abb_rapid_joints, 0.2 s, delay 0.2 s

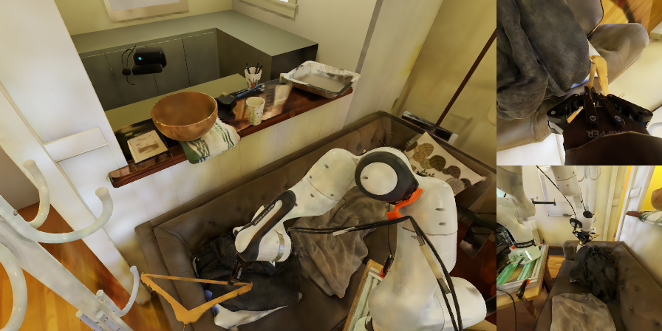R joints -49 36 51 -141 34 171 -61, 500 111 68, 16 52 -84, -44 80 41, 10. Camera 222 404 1045, 41 -60 -69, -82 -57 0
MoveAbsJ [-48.7,36.0,51.4,-140.5,33.6,171.2,-61.1], vmax, fine, tool0;
g_MoveTo 10.3;

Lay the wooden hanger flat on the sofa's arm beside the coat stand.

MoveAbsJ [-42.7,46.4,47.6,-134.6,32.8,176.1,-62.3], vmax, fine, tool0;
g_MoveTo 0.3;
